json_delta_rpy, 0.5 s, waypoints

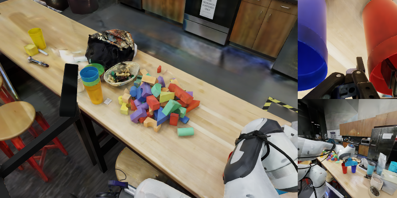R 301 -182 138, 26 27 -93, -64 76 4, 28. Camera -196 -18 871, 61 31 -73, 44 -90 -1

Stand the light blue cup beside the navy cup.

{"arm": {"position": {"x": 0.3, "y": 1.4, "z": 48.7}, "rotation": {"roll": 0.1, "pitch": 0.1, "yaw": 0.1}, "grip": 0.32}}
